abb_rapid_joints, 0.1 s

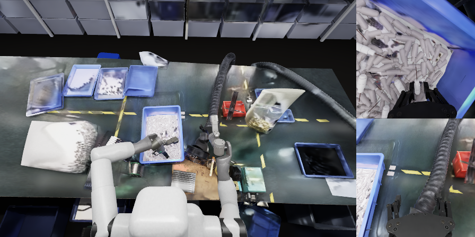R joints 14 17 -5 -104 23 62 -5, 572 -229 220, 81 11 -58, 14 -99 0, 72. L joints -83 20 121 -78 -102 46 2, 410 49 33, 0 -22 -98, -79 -60 14, 20. Camera 79 -34 1234, 47 0 -88, 2 -100 0
T_ROB_R: MoveAbsJ [13.6,16.8,-5.4,-104.4,22.6,61.7,-4.7], vmax, fine, tool0;
T_ROB_R: g_MoveTo 72.4;
T_ROB_L: MoveAbsJ [-83.2,20.4,120.8,-77.8,-102.4,45.9,1.5], vmax, fine, tool0;
T_ROB_L: g_MoveTo 20.1;

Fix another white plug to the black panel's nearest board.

T_ROB_L: MoveAbsJ [-83.2,20.4,120.8,-77.8,-102.4,46.0,1.6], vmax, fine, tool0;
T_ROB_L: g_MoveTo 17.6;
